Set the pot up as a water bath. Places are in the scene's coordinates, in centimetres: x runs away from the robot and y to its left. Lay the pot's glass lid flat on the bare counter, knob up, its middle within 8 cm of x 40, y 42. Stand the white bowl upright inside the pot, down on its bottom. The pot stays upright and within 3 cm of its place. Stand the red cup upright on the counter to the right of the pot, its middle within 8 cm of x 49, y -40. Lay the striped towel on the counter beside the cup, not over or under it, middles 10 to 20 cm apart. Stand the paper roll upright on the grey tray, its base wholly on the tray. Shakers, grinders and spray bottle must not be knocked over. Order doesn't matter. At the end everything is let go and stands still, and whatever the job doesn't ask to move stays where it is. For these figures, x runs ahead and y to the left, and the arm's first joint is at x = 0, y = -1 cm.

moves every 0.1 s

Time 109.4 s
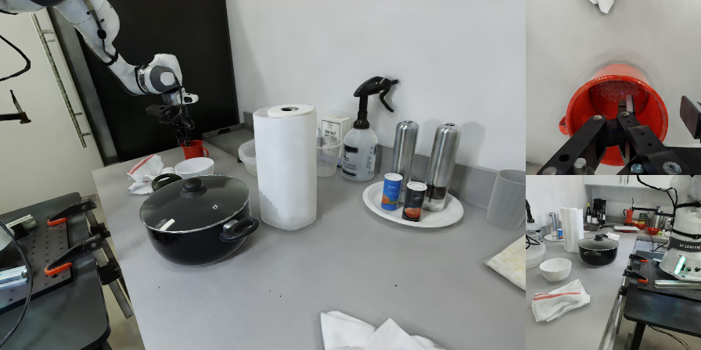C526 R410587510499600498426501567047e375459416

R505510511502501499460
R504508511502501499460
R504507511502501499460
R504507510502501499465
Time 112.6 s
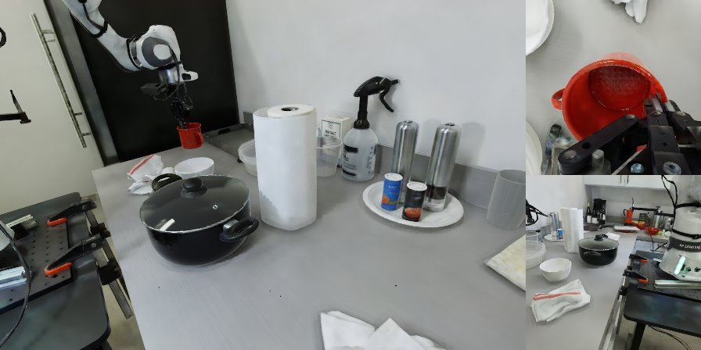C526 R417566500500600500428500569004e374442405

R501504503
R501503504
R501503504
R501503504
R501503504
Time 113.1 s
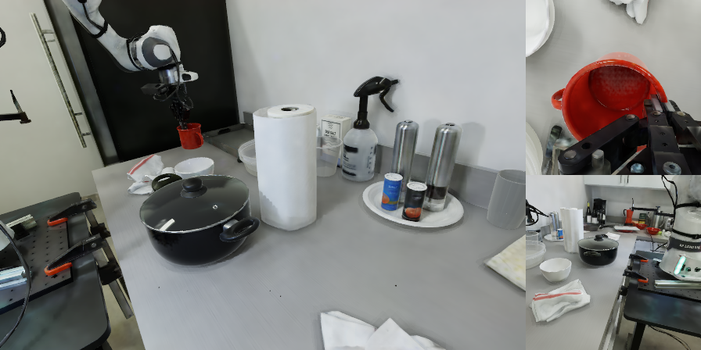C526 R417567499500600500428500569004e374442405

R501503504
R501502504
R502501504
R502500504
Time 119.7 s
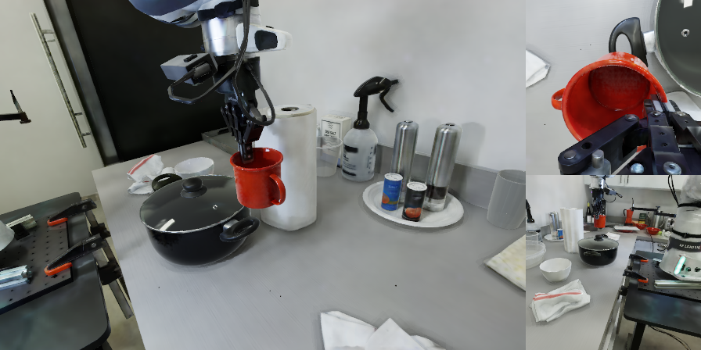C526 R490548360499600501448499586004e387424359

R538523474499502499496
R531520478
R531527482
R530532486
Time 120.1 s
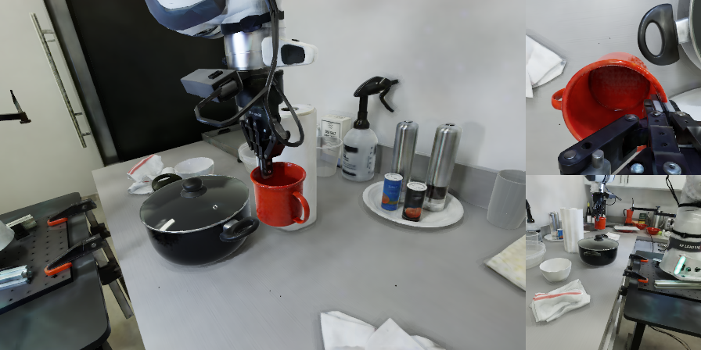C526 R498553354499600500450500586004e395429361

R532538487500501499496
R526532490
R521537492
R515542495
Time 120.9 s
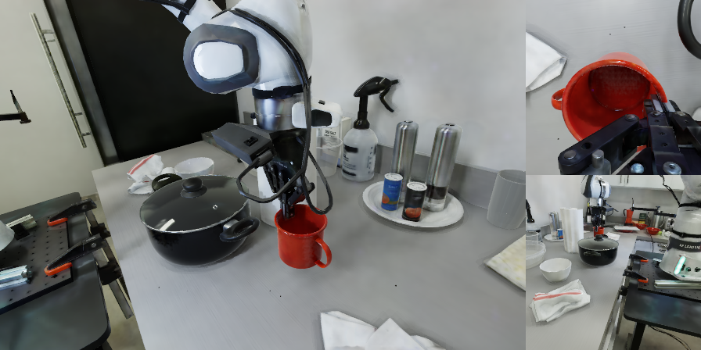C526 R506574351499600499450500587004e409443364

R506533498
R505530498
R505526498
R505521498
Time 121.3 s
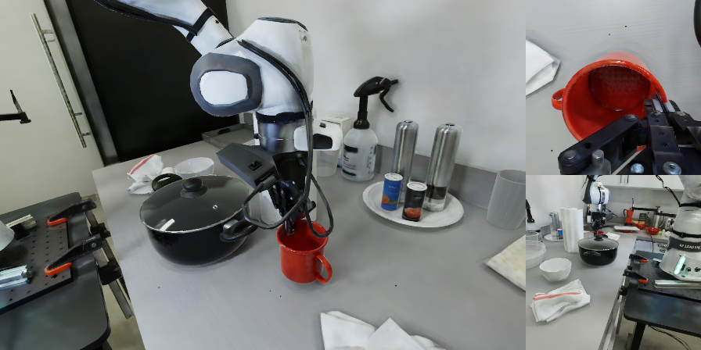C526 R506582351499600499450500586004e412447365

R504515498
R504513499
R503512499
R503512499
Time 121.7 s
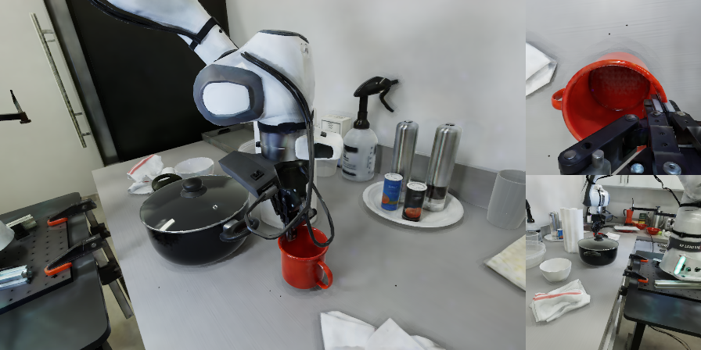C526 R507585351499600499450501586004e414449365

R503513499
R503514499
R503511499502501499531
R503508498502501499531
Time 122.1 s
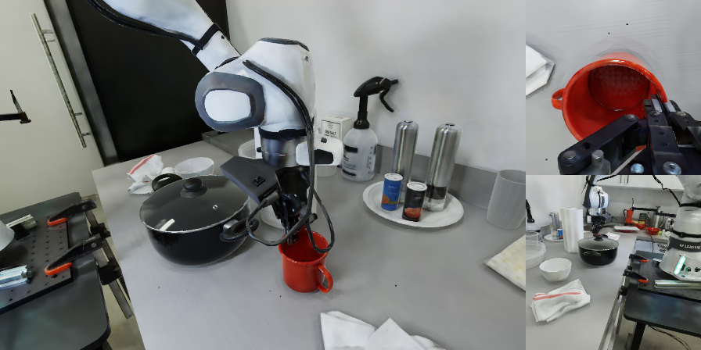C526 R507588351499600499450501586009e415451365

R502506498502501499530
R501506498501501499521
R500506499501501499512
R500506500
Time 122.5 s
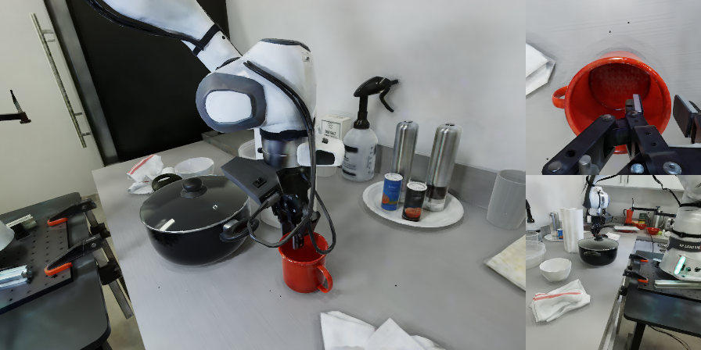C526 R507588351499600499450500587035e415451364

R500506499
R499504498
R499502499
hold
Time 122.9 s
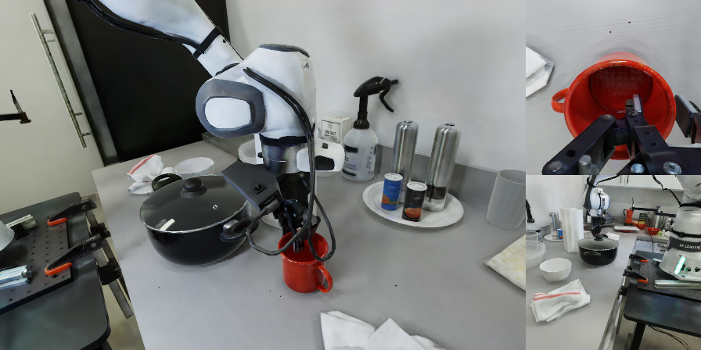C526 R508590351500600500451500587035e416452363

hold
R499499501
R498499500
R498498499
R498498499
R498499499
R498499499
R498499499
R498498499
R498498499
R498499499
R498498499
R499498499
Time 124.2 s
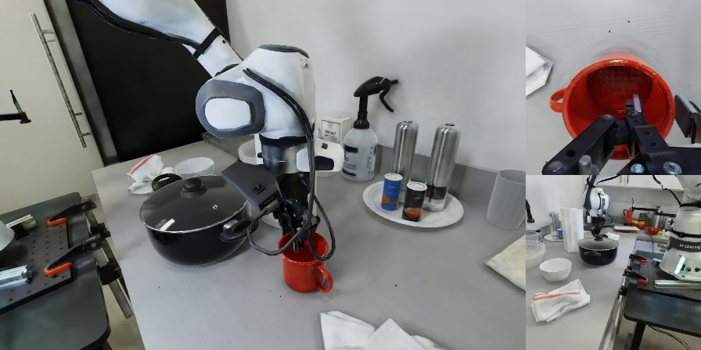C526 R507590351500600500450500587035e416452363

R499498500
R499498500
hold
hold
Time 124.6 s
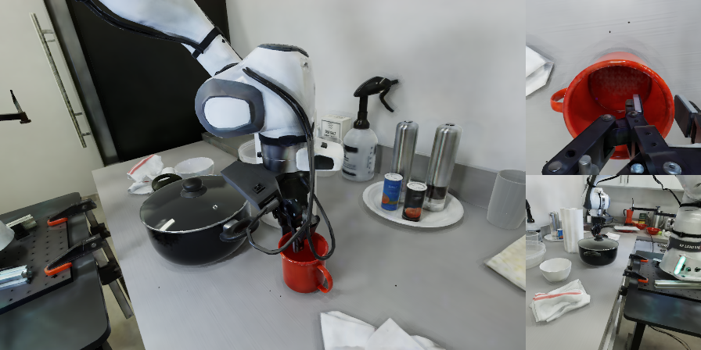C526 R507589351500600500450500587035e416451363

hold
hold
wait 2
R500477500
R500455500
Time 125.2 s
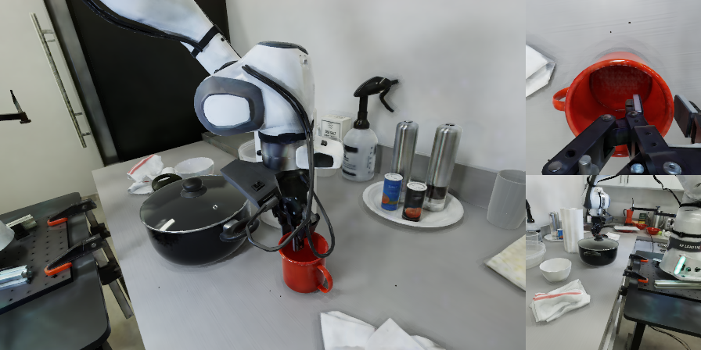C526 R508587351501600499451501587035e414450363

R499434501
R496422502
R494418504
R492420504502500502500
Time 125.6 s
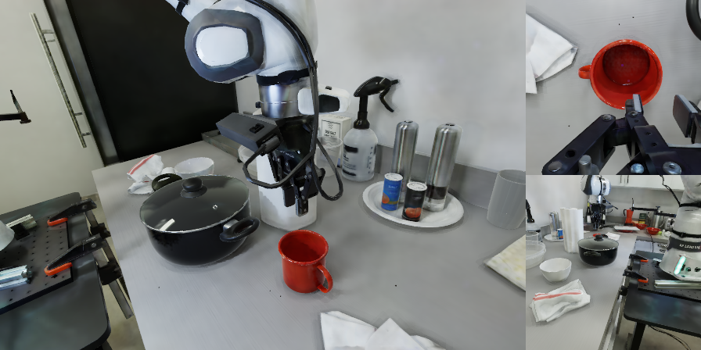C526 R510565351502600499451502587035e407440362

R492424507503499501500
R494426510503497500500
R496429517504495497509
R499430523505493495509
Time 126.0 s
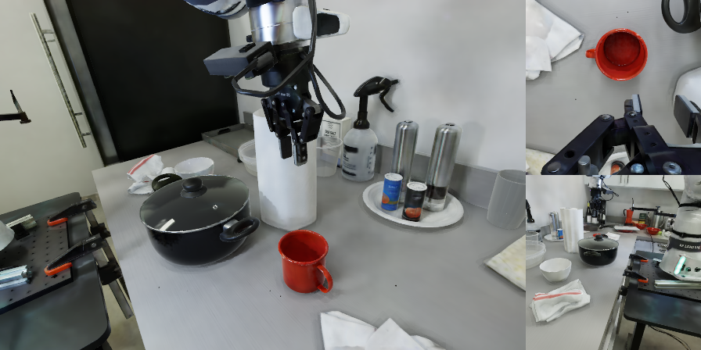C526 R510542354505600502448501586041e397430359

R502438534507490493517
R504446543508487491510
R505463548509485491514
R507477551510485491506
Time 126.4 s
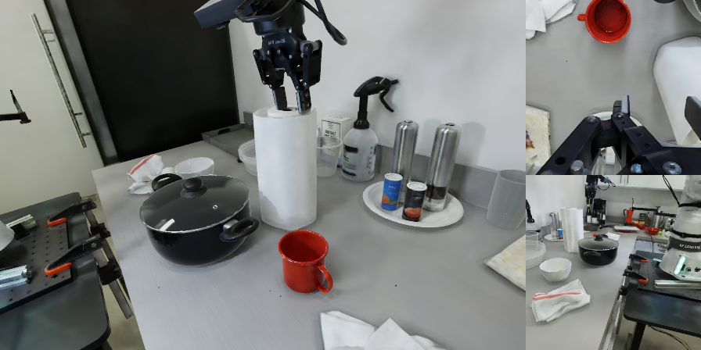C526 R511526365513599508440501580058e389425357

R508489543509488492505
R510495539510487491505
R510496536511486490505
R509495531511487491500
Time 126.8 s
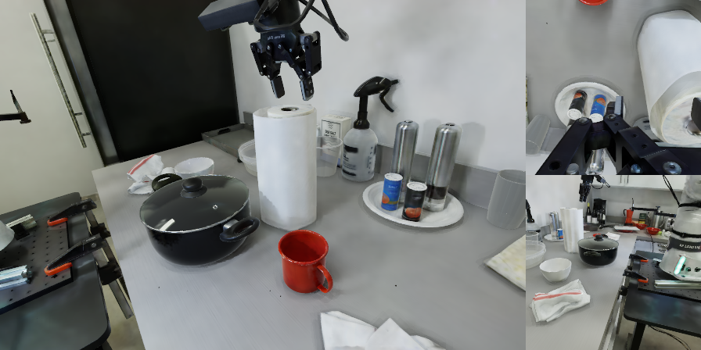C526 R513524377519596518431500573065e387424358

R508494527510488492505
R508493522509490493505
R508493519508491493500
R507494516508493494500
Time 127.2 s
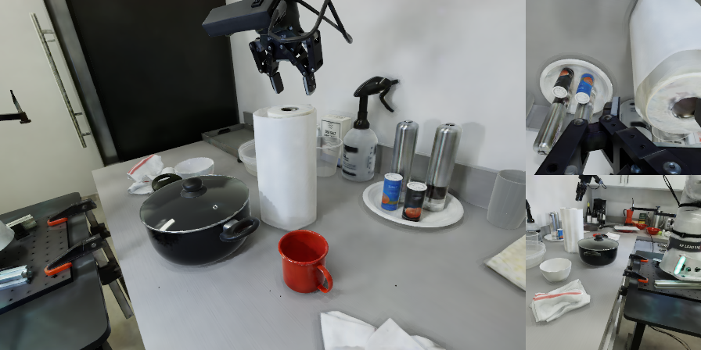C526 R514523383523594526426500567070e387424358

R506494514507494495500
R506495513506494495500
R506495513506494495500
R506495513506494495500
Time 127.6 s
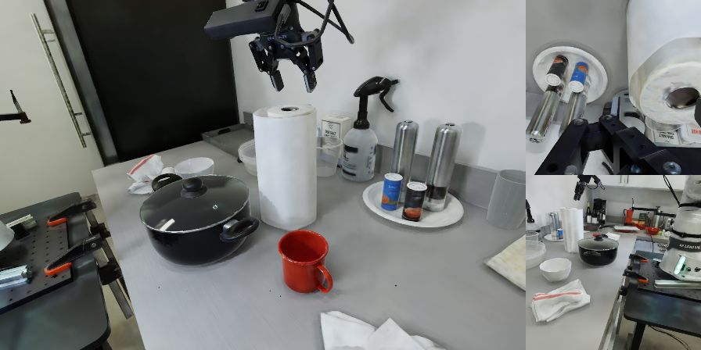C526 R515522386525592530423500564070e387424358

R506495511505495496500
R506496508505496497500
R505496505504497497500
R505496504504498498500
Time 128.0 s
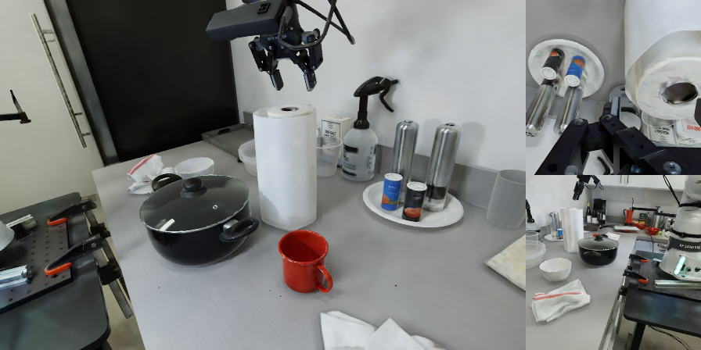C526 R515522387525591532422500562070e387424358

R505496503503498498500
R505497504503498498500
R505497503503498498500
R504498502
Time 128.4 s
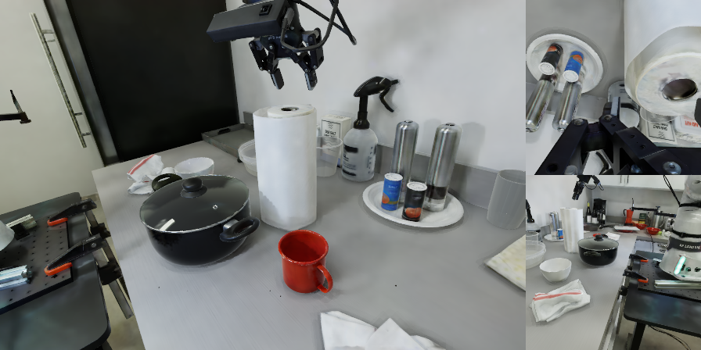C526 R516522388526590534421500561070e387424357

R503498501
R503499501
R503499501
R502499501
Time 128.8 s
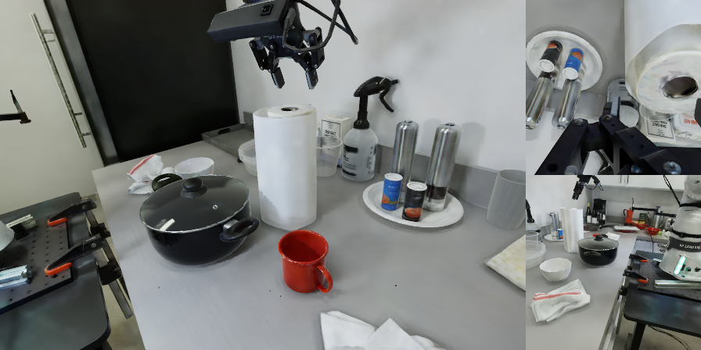C526 R516521388526590535420500561070e387424357

R502500500
hold
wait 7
R506512510
R511522519
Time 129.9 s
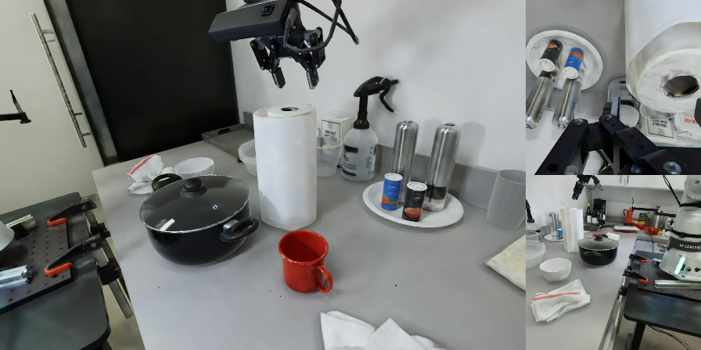C526 R517522389526590535420499561070e388425357

R511523520
R511523517
R510521512
R508518508
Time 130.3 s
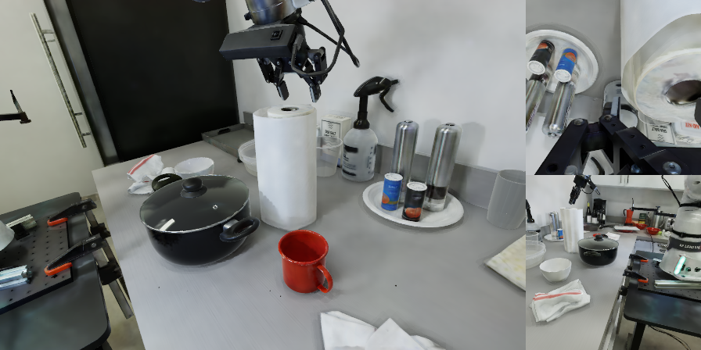C526 R519529393525590536420498561070e393428360

R507516507
R507516507
R507517507
R506518507
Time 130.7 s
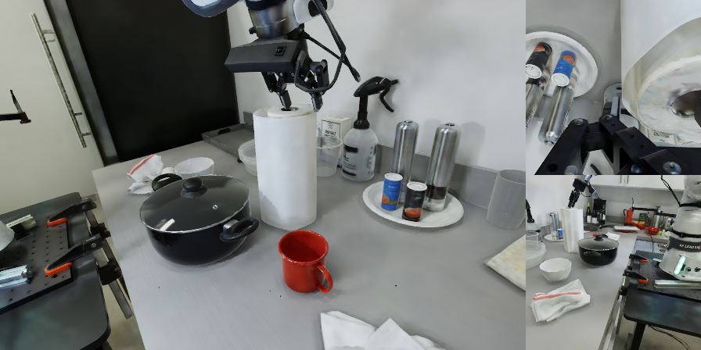C526 R520534395525590536421498561070e396430361

R506518506
R506516506
R506513505
R505509504
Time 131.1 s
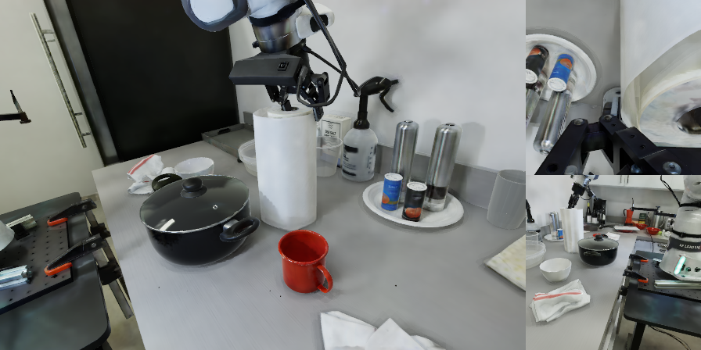C526 R520539396525590535421498561070e398432362

R505506503
R504503502499500498460
R503500502499500498460
R503499502500500498460
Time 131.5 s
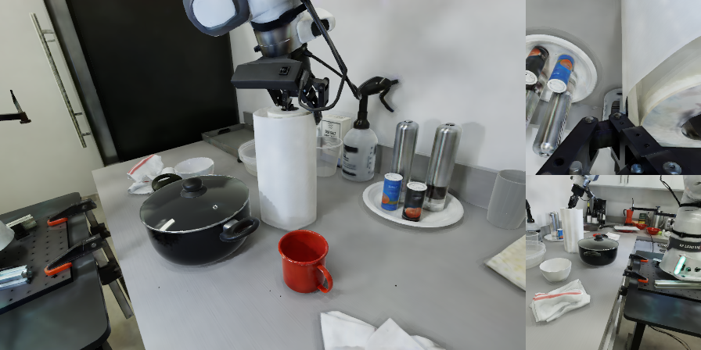C526 R521541396525590535421499561053e399433363

R502499502500500499460
R502499502500500499460
R501500501499500499461
R501501501499500499470
